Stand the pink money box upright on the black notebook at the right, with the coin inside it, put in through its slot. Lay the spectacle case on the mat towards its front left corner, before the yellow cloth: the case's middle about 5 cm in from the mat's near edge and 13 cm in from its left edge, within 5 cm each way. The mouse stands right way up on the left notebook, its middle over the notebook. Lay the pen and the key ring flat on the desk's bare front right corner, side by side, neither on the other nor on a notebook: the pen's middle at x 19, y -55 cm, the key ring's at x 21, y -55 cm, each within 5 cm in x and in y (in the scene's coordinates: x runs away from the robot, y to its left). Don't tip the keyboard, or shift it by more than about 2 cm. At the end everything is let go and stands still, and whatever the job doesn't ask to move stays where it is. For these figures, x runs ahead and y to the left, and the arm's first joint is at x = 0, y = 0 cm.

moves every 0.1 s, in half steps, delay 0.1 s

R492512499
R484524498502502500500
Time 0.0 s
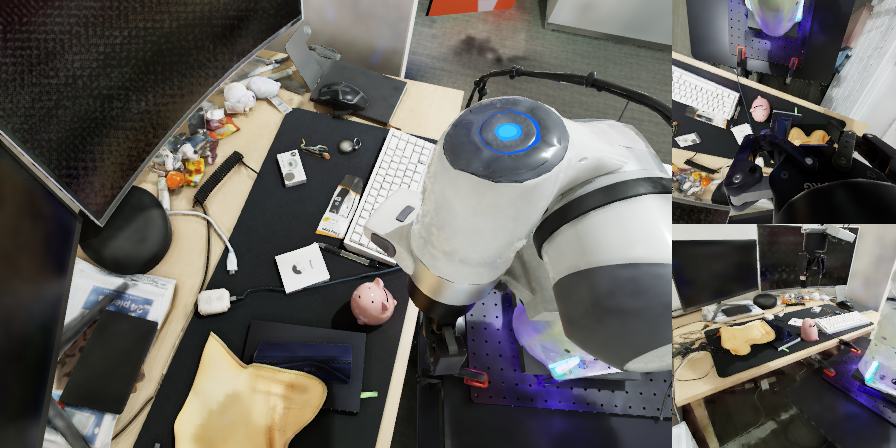C563 R529642283504599490508490401088e643551303

R466548498504504501500
R451568496506506503500
R457564497506506501500
R453572498508508501500
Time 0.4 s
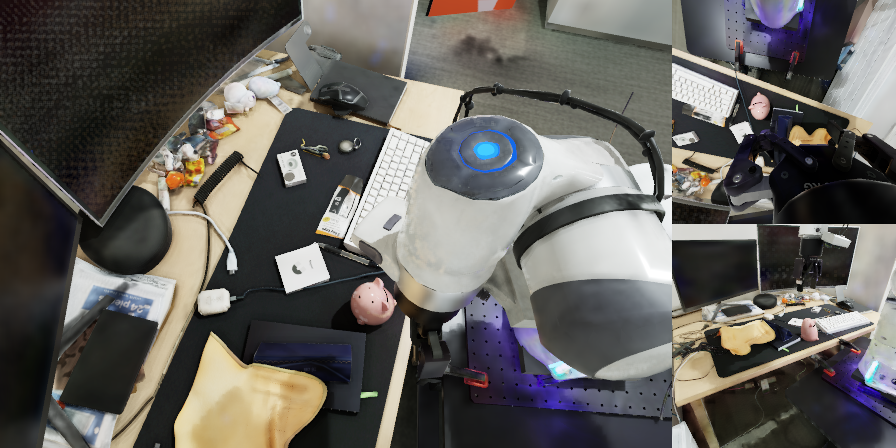C563 R524648283503600491507491401088e636548302

R448574501508508501500
R444578501508508503500
R442584503510510503500
R440588506510510503500
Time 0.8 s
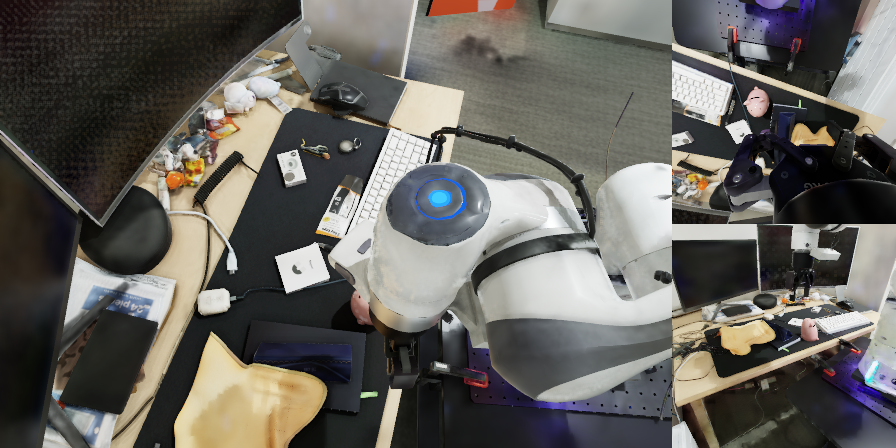C563 R518657281502600493504493400088e626544301

R440586506510510501500
R440588506510508501500
R440586506510508501500
R444582505508506501500
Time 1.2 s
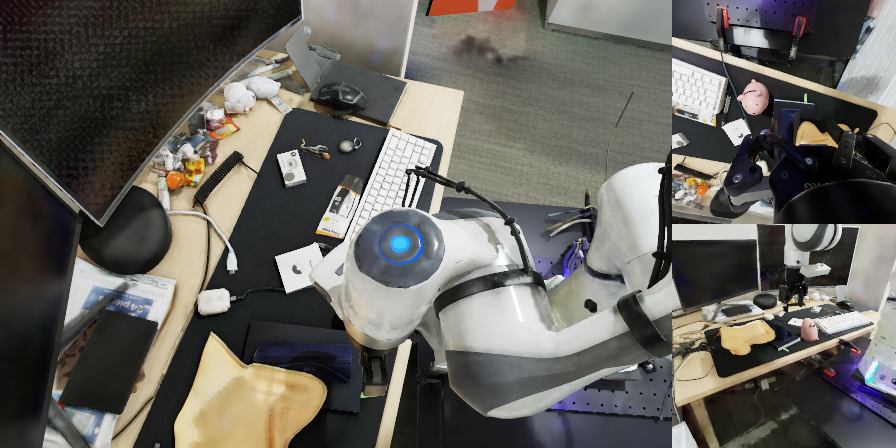C563 R511669281500600497500497400088e610540298

R456562504506506501500
R462554503504504499500
R468546502
R472540504
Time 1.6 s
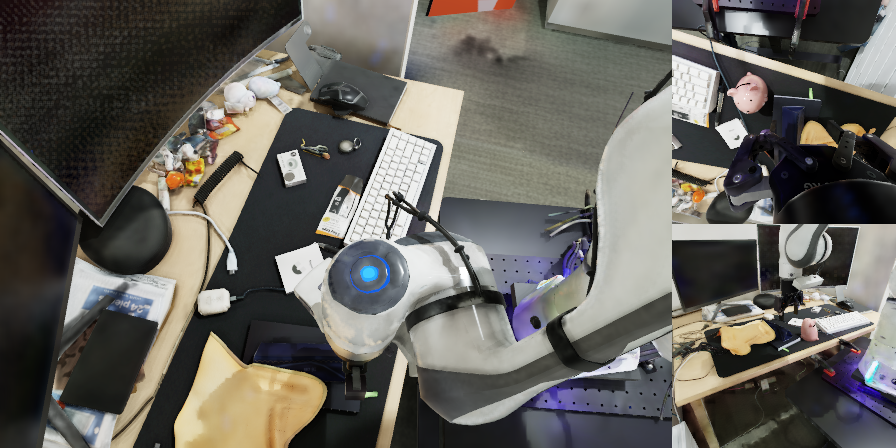C563 R506679281500600499498499400088e596540297

R476536503
R478530505
R480524505
R482520504
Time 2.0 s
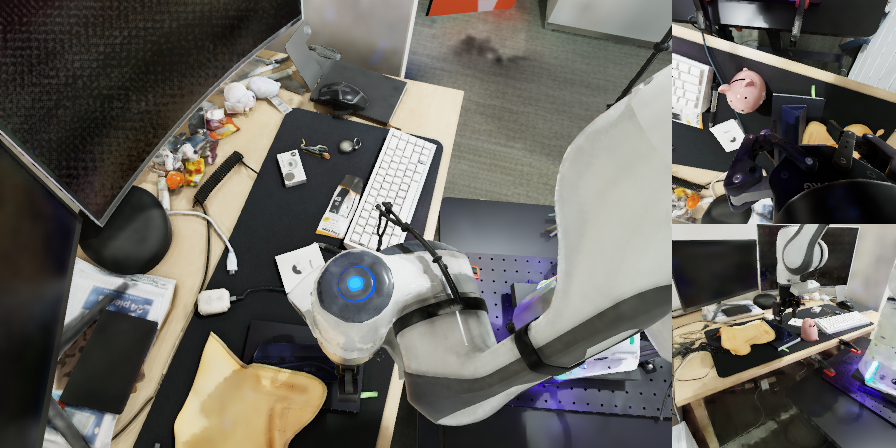C563 R504685281501600499498499400088e589541296

R484518504
R484518504
R486518504
R488512504
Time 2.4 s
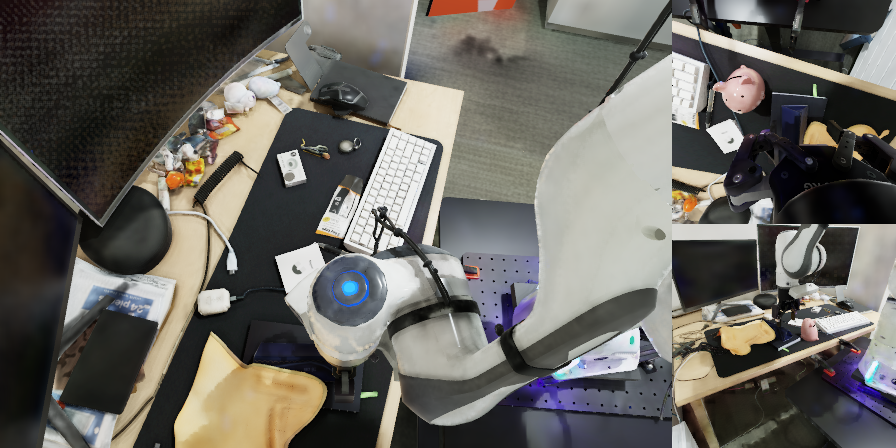C563 R503688281501600499498499400088e586541296

R488508504
R491504505
R491500505
R491500505
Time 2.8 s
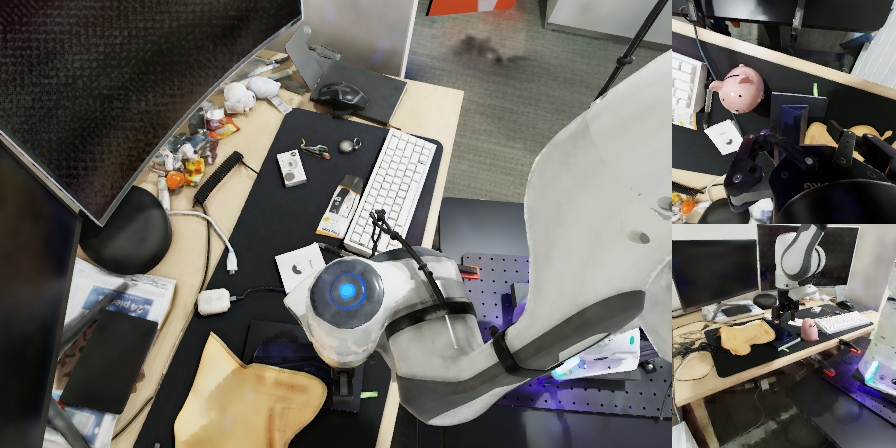C563 R503689281501600499498499400088e584542296

R491500505
R492500503
R496500502
hold
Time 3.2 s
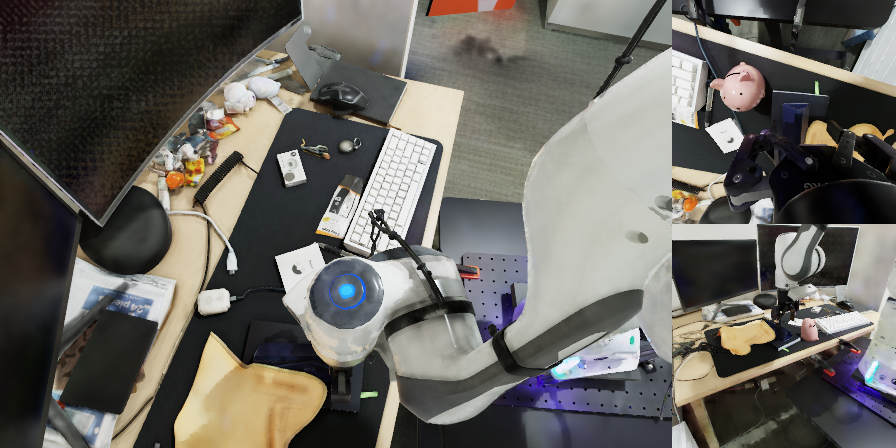C563 R502688282500600500498500400088e584542296

hold
hold
R500514500
R498528500
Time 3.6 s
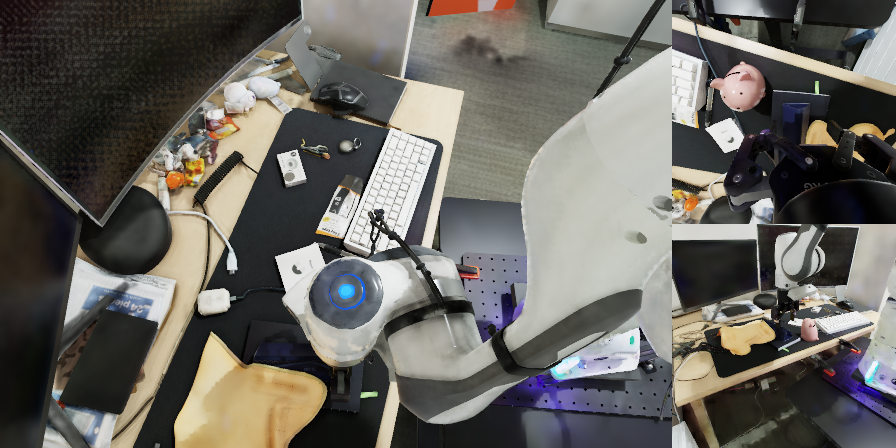C563 R501689282500600500497500400088e583542296

R498546500500498500500
R498562498
R500566500
R498564500500498498500
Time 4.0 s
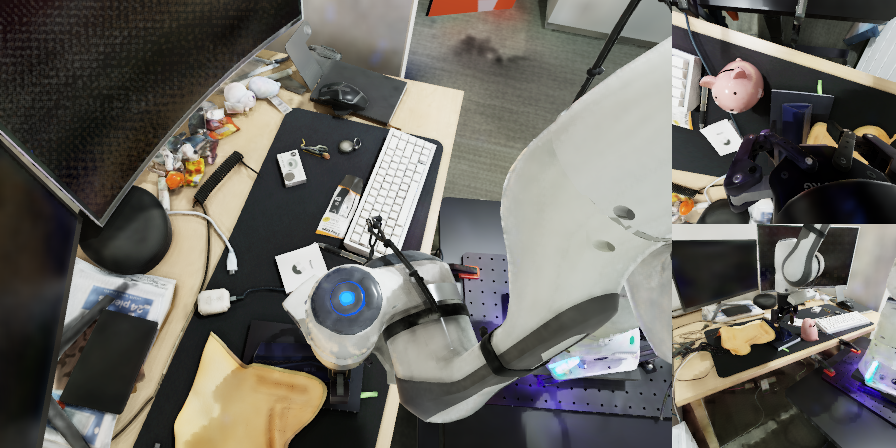C563 R501695281499600500498500400088e577544296

R498554502
R494542503
R495534505
R495528507
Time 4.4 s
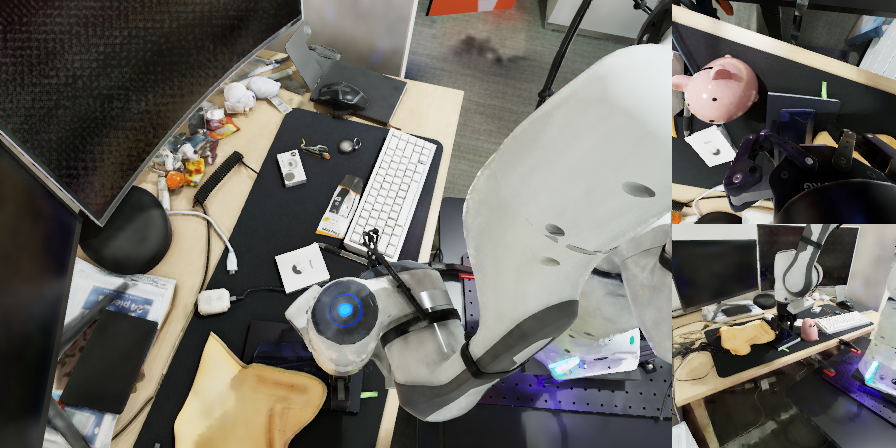C563 R501702281500600499499499400088e570546297

R497518506
R497510506
R499504506
R499500506
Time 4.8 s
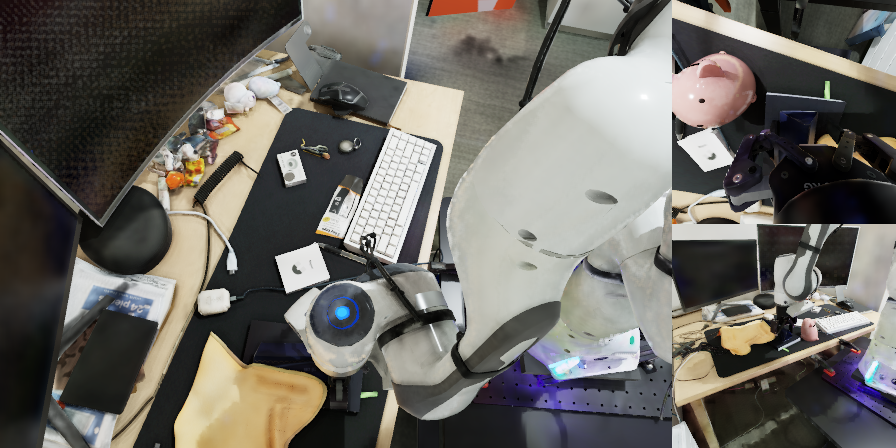C563 R501705281500600499499499400088e566548297

R499500508502500502460
R499500508502500502460
R501500506502500500460
R502500502500500500460
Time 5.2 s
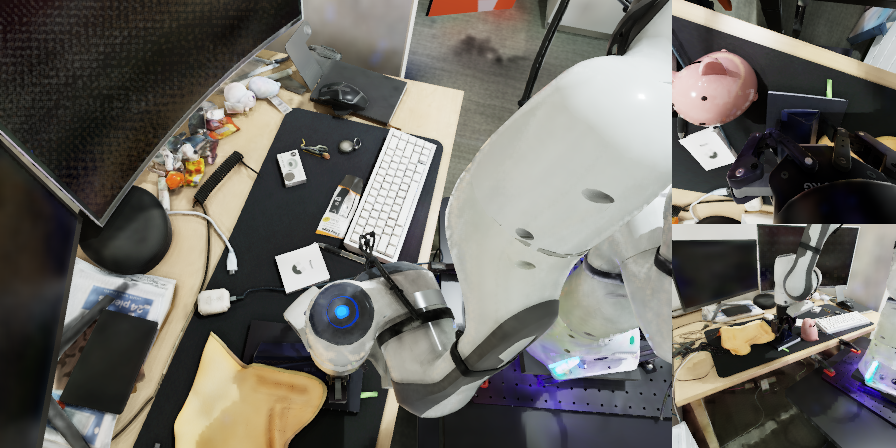C563 R500705282500600500499500400066e566548297

R504500498500500500460
R504500498500500500460
R504500498500500500460
R504500498500500500460
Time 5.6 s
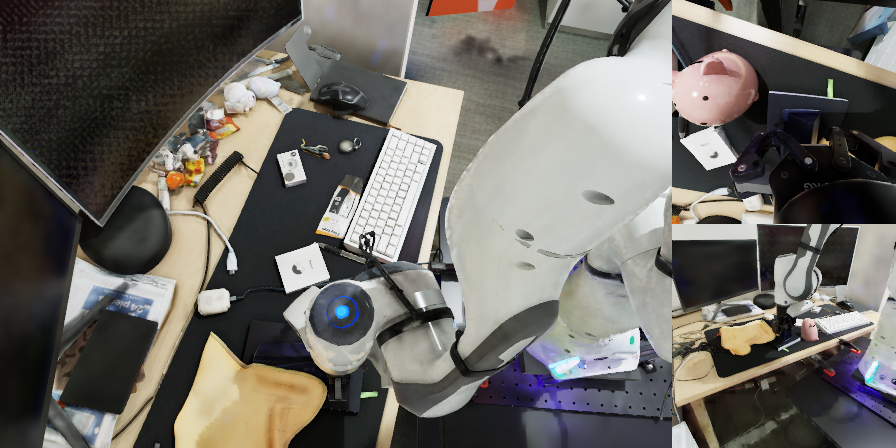C563 R500705282500600500499500400065e566548296

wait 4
R500492512
R497486523
R493468537
R489448552
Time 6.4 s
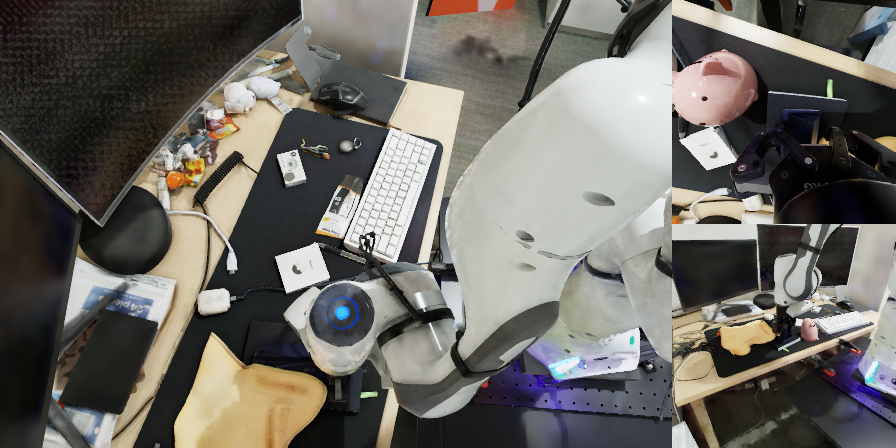C563 R500705282500600500499500400065e568547297

R489422552
R492400547
R498388531
R502384516
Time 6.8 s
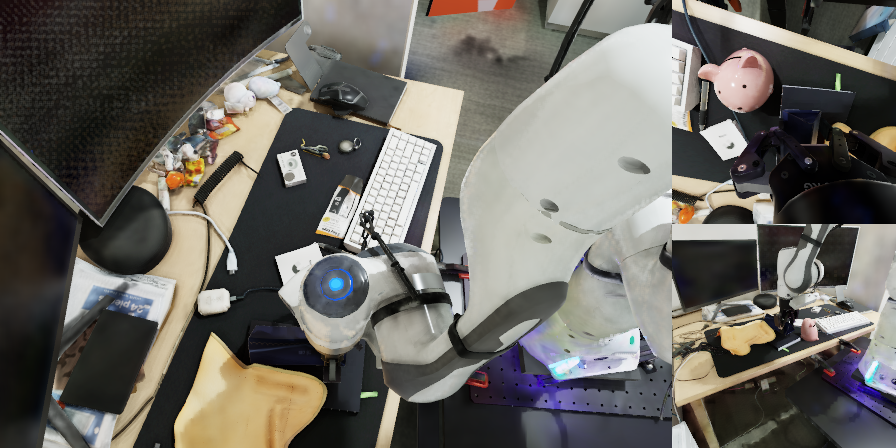C563 R498698288499600500498500400065e573545298

R505402507
R506420503
R508448499
R510468497498496496490
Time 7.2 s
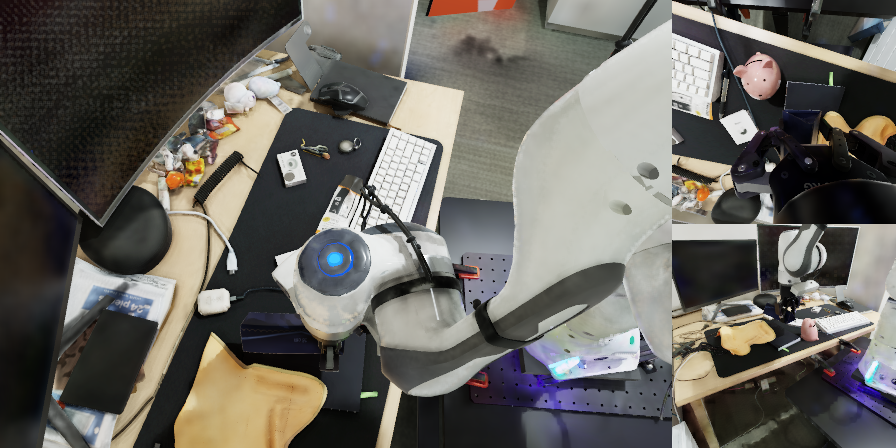C563 R497685290498600501497501400065e584542298

R509482495498496496490
R509488495498496496490
R509488495498496496490
R507488495498496496490
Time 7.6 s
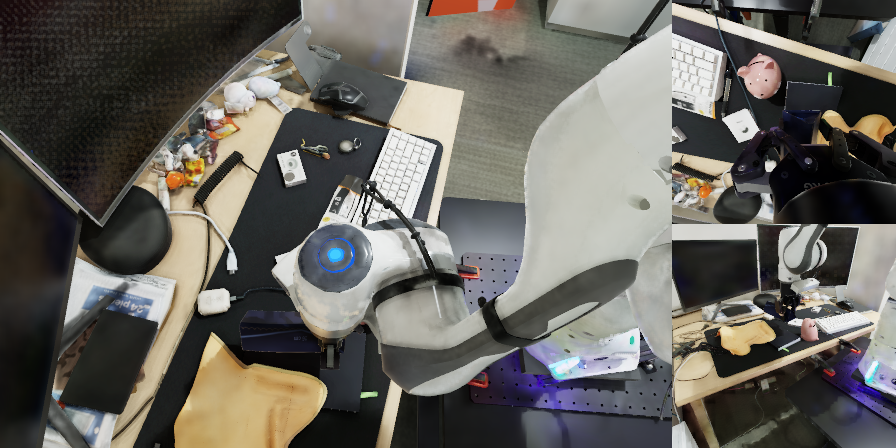C563 R497684290499600501498501400065e586541298

R506488497
R502488500
R499490504
R499496504
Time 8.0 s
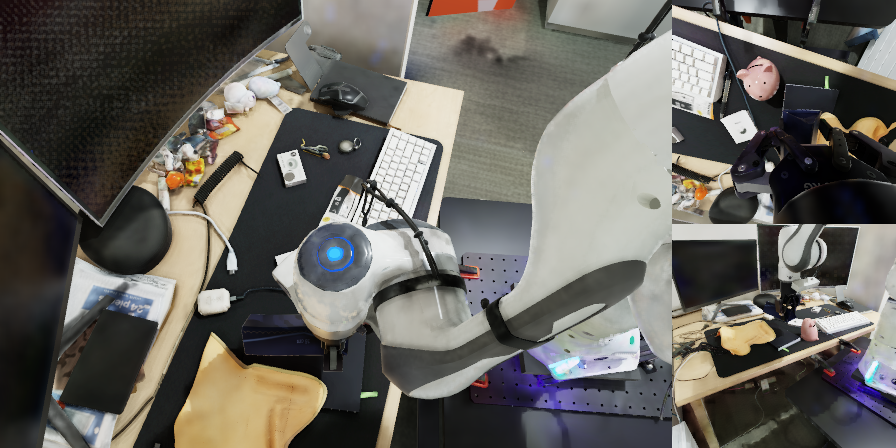C563 R499682289500600500499500400065e588541298

R499500504
hold
hold
hold
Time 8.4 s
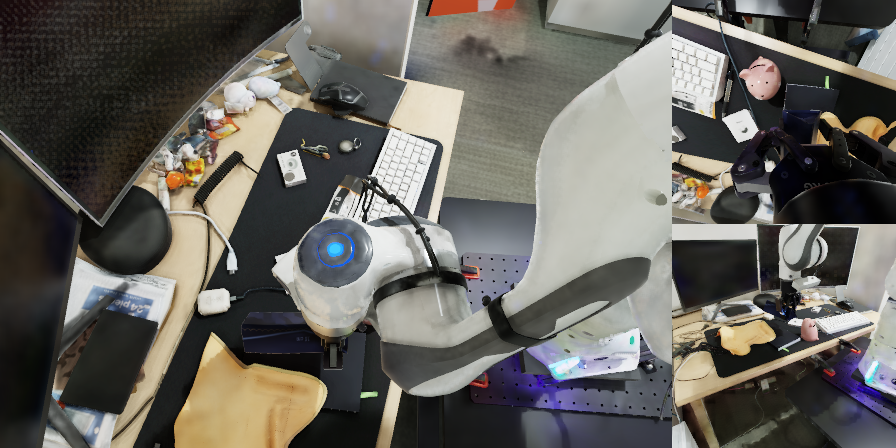C563 R499682290500600500499500400065e588541298

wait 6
R499502492500494500490
R500502486500488500490
R502502469500476500490
R505502457500466500490
R507500445500456500490
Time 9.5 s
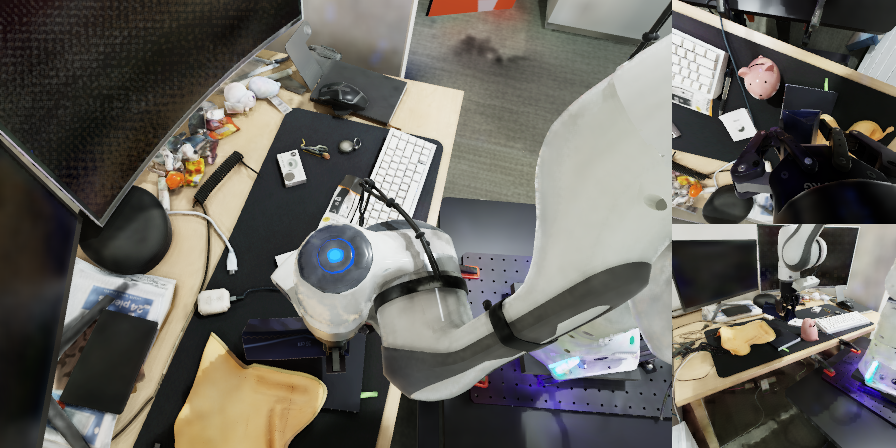C563 R499682287500600500508500400065e588541297

R508500436500448500490
R509500432498446502490
R509502432498444502490
R509502432498444502490
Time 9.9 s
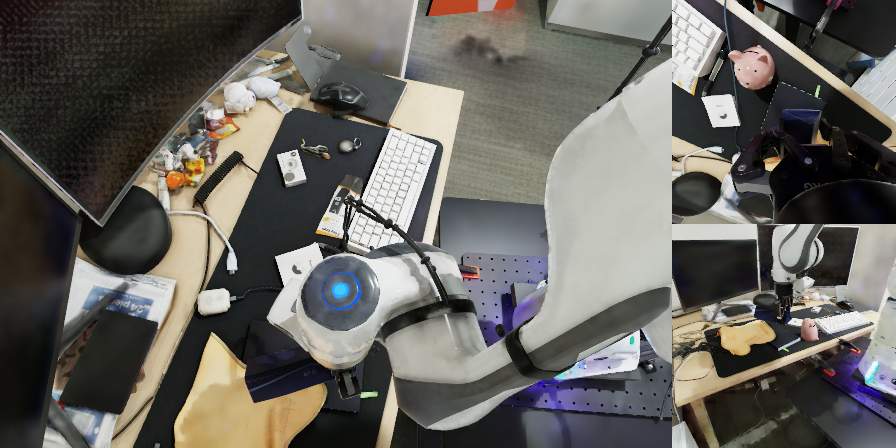C563 R501683278501600500534500406065e588541296

R510502434498444502490
R507502432498444502490
R505502433498444502490
R505502431498444502490
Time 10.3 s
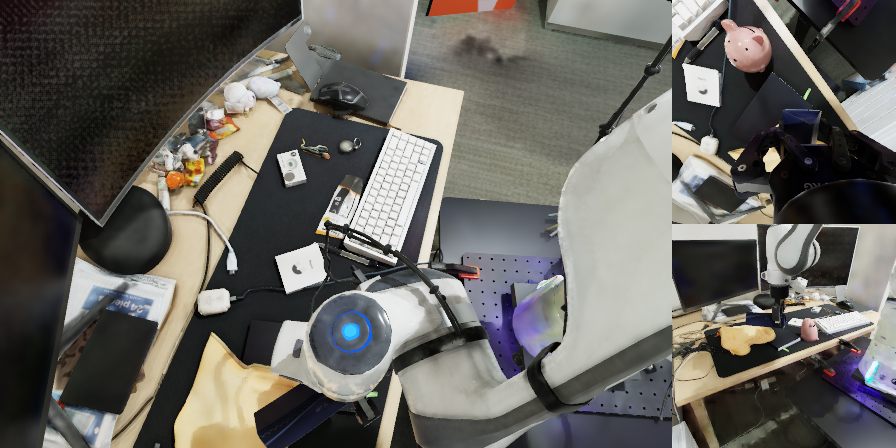C563 R503683269501600500559500419065e588541294

R501502431498444502490
R499502430498444502490
R497502430498444502490
R498504436498444502490
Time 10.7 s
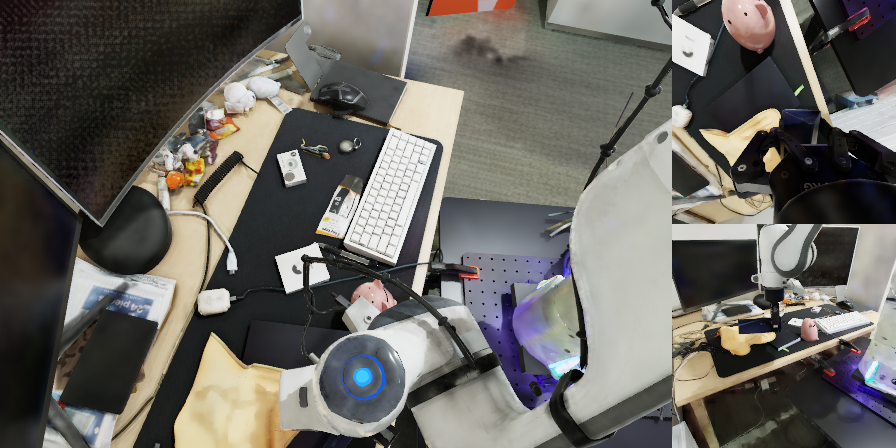C563 R505683260501600501579500439065e587541293

R496508440498444502490
R495514446498444502490
R494520450498446502490
R492546453499462504490
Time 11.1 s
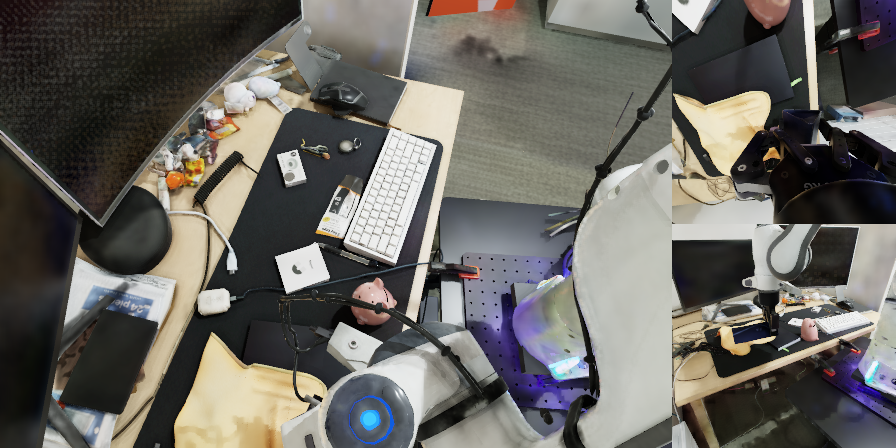C563 R507684253502600501592499460065e585542291

R490568453499478504490
R489576459499488504490
R488582467498494502490
R485576476
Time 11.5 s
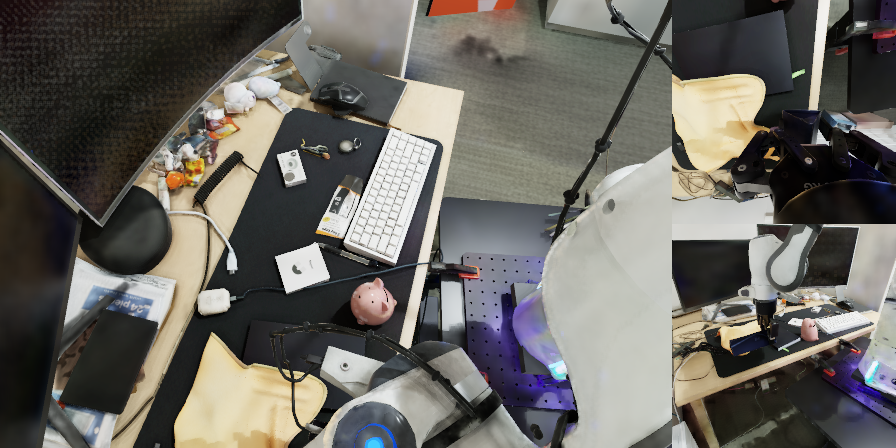C563 R508692248502600500596498472065e578544289

R483568480
R482558486
R482548488499502506490
R485538490501502506490
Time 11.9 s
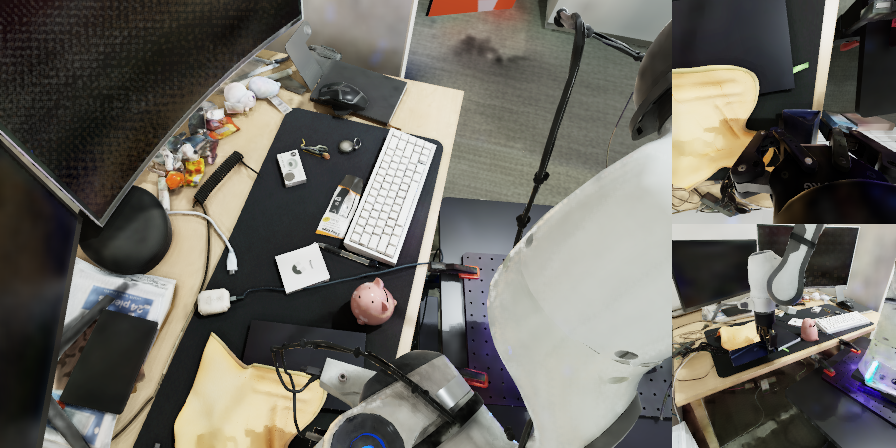C563 R508702246503600500596497473065e568548287

R485532490501502506490
R485526490501502506490
R485522490499502506490
R485522492499502506490
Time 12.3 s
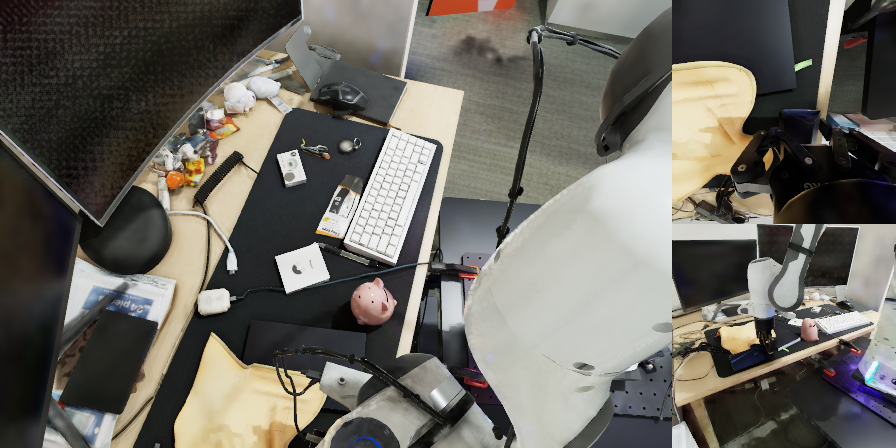C563 R508706246503600500596497473065e564550286

R487522494499502506490
R487520496501500506490
R487514494501500506490
R487508494501500506490
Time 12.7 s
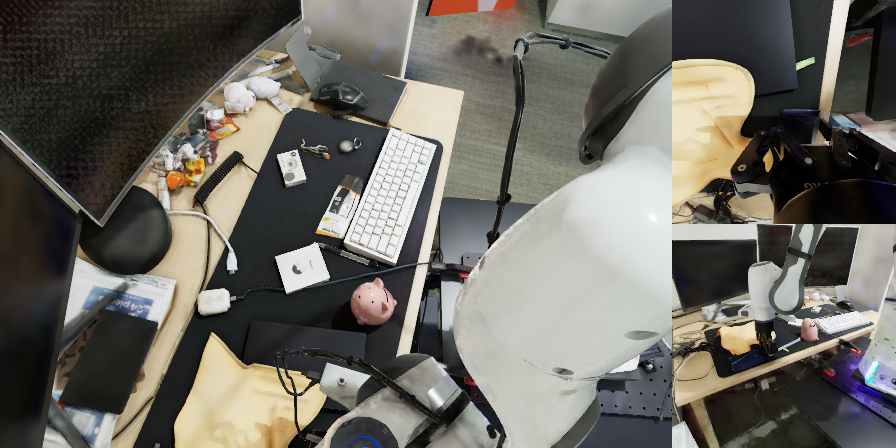C563 R508709246503600500596497473065e562551285

R487504494499502506490
R487504494499502506490
R489504493501502506490
R491504495
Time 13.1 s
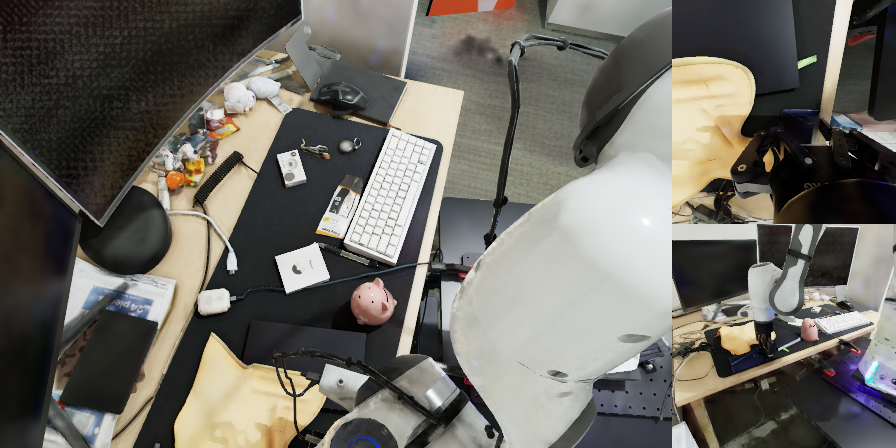C563 R507709246501600500596499472065e561552285

R496502497
R496502499
R498500500
hold
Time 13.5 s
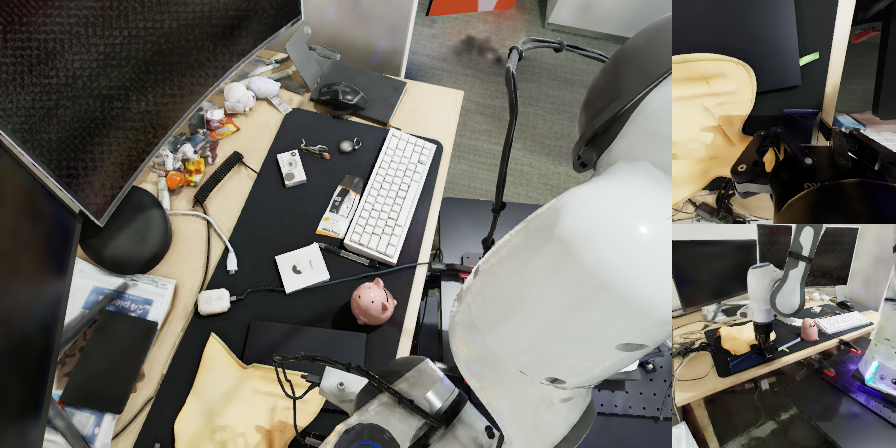C563 R506709245500600500596500472065e561552284

hold
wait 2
R500500500500500500514
R500500500500500500512
R500500500500500500512
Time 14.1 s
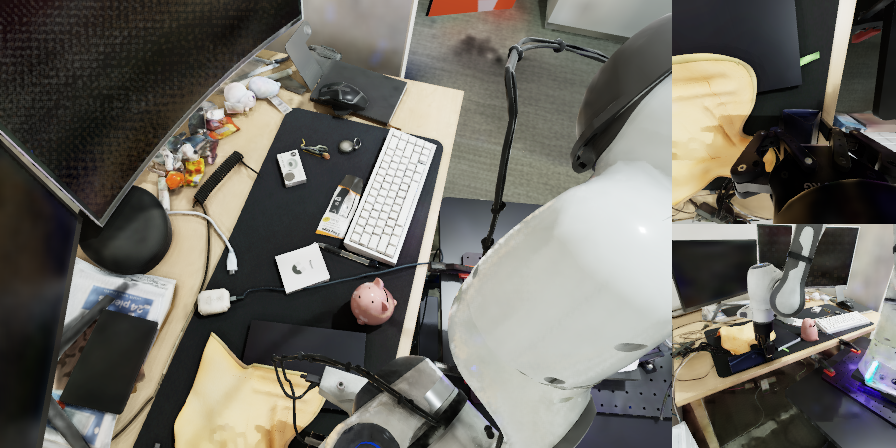C563 R506709245500600500596500472067e561552284

R500500500500500500507
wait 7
R502484502
R502466502
R502430502
R502394502
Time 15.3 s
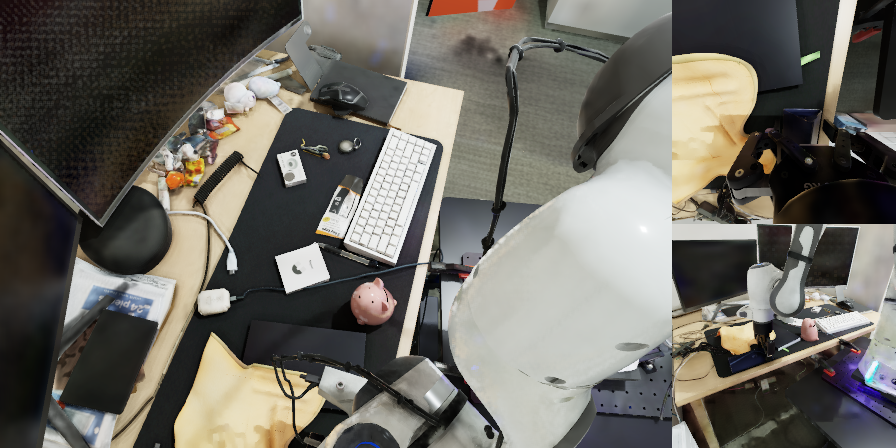C563 R505709245499600500596500472077e562551284

R506364511500500498460
R509344523500500498460
R513366553500514498460
R516396577502530498460
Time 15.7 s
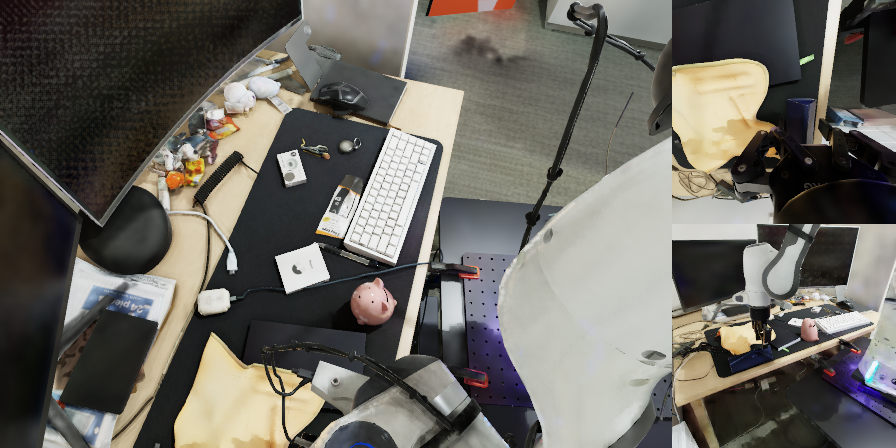C563 R502690245499600499595501468055e575545288

R523438570502526498462
R524462578499530496471
R523470582499534496481
R519472582499536496490
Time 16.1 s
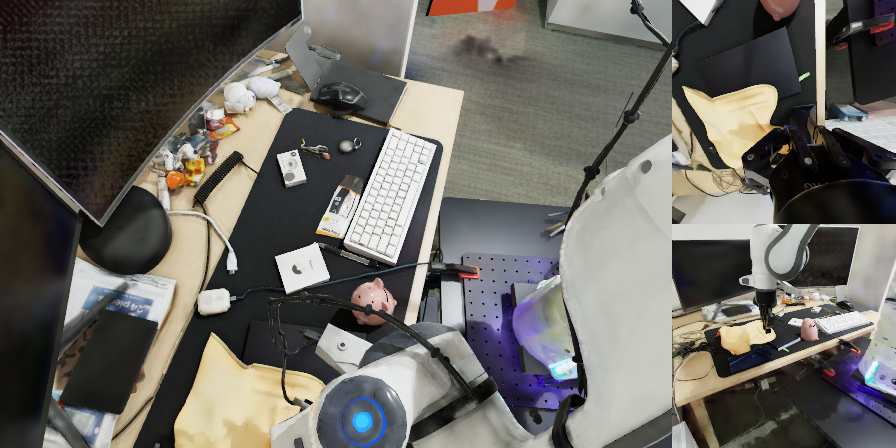C563 R502683256499600500589501455019e585542292

R516470591499540496500
R516470593498546498500
R519476570498536498500
R519482570498538498500
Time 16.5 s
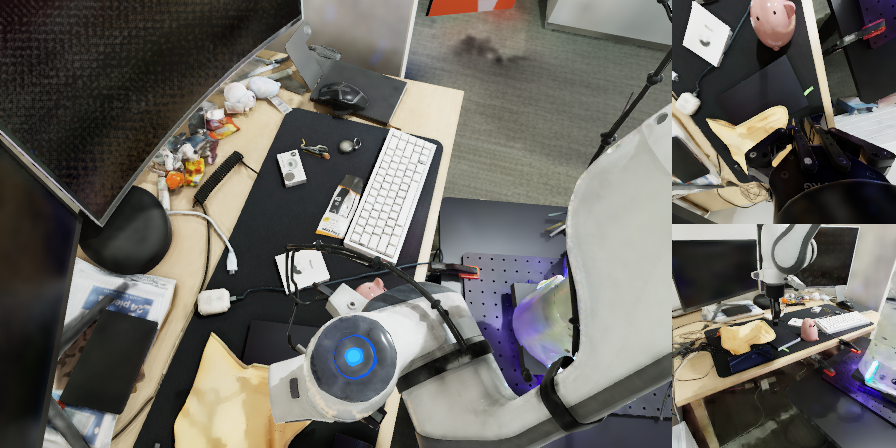C563 R501681267499600501580502440017e589541294

R519486572498544496500
R517488585498550496500
R514488595498552496500
R516488575498540496500
